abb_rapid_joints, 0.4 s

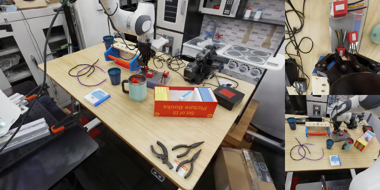R joints -18 60 17 -84 -22 140 -94, 694 -30 61, -1 2 -100, -98 -21 1, 31. Camera 55 -589 533, 58 52 -63, 66 -75 -1
MoveAbsJ [-17.6,59.6,17.4,-84.2,-22.1,140.0,-94.5], vmax, fine, tool0;
g_MoveTo 30.6;

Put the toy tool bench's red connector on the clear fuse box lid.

MoveAbsJ [-16.5,61.0,16.6,-82.3,-22.7,140.2,-94.0], vmax, fine, tool0;
g_MoveTo 0.2;
